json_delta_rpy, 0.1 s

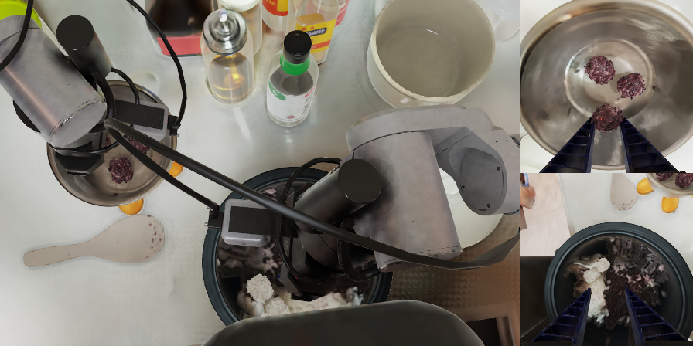R 204 -30 166, -9 38 -92, 96 -21 -18, 47. L 399 200 63, 0 0 -100, -98 18 0, 31. Camera 159 4 956, 18 -2 -98, -13 -99 0

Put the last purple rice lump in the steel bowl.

{"right": {"position": {"x": -5.8, "y": 8.0, "z": -21.3}, "rotation": {"roll": 0.1, "pitch": 0.4, "yaw": 0.4}, "grip": 0.47}, "left": {"position": {"x": 0.0, "y": -0.1, "z": -7.5}, "grip": 0.29}}
